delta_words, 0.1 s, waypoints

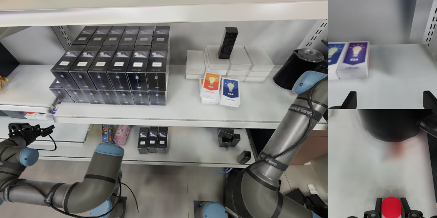R 605 545 425, 2 91 41, 100 0 -5, 27. L -727 763 472, 5 53 85, 100 -1 -6, 88. Camera 1187, -3 80 61, 100 3 0

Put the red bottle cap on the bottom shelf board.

R up 18 near 7 tipaway 1 close 27
